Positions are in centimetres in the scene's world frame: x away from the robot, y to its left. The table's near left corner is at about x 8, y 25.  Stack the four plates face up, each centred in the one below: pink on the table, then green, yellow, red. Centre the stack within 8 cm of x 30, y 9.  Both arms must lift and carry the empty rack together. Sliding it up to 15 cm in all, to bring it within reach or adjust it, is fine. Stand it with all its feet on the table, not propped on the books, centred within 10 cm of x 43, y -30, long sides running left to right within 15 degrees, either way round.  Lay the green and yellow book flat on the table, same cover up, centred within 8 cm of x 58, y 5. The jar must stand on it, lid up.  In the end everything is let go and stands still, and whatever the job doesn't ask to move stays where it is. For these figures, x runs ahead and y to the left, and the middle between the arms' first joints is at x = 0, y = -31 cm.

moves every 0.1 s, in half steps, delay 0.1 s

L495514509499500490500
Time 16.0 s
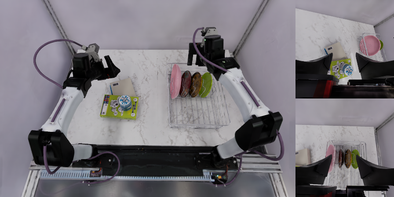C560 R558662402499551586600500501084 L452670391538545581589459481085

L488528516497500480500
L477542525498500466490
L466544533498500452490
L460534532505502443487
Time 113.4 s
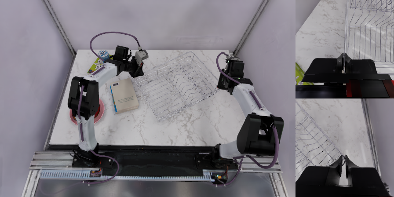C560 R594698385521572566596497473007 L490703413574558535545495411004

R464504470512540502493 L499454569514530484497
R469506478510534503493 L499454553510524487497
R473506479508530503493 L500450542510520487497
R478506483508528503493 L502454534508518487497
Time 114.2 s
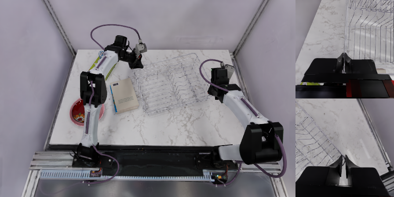C560 R586700377535570562589497454007 L490704426580556520527497404004

R487502494508520501493 L503460522506512485497
R487504492508520501493 L505462524506512485497
R491502495508518501493 L504462518506510485497
R494502497508516501493 L504462512506506485497
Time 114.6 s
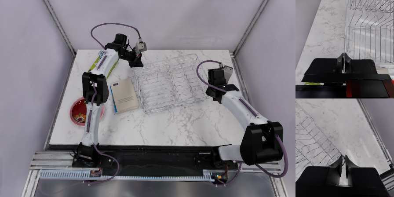C560 R584701376537570561587497451007 L490704428581556518523498403004

R496500501508514501493 L503462508504504485497
R498500500508512501493 L503462508504504485497
R500498502508512501493 L503462508504504485497
R500498502508512499493 L503462508504504485497
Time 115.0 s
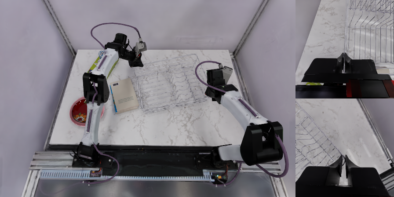C560 R583701375538570561586497450007 L490705429581556517522498402004

R501496504508510499493 L505462505504504485497
R503496504506510499493 L505464505504504485497
R507498505506508499493 L508466503504502485497
R509498505504508499493 L510470501502502488497
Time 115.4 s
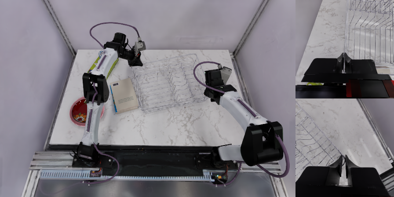C560 R582701375539569561586498449007 L489704429582555517521498402004

R510500503502508500493 L510472501503502490497
R508500501502506500493 L510478499501502492497
R506502499 L508482497
R504502499 L506484497
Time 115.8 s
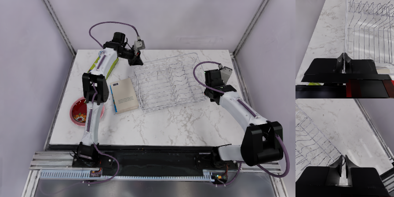C560 R583700376540568562584498446007 L490702430584552517521498402004

L503488496
L503488496
L501490496
L501490496
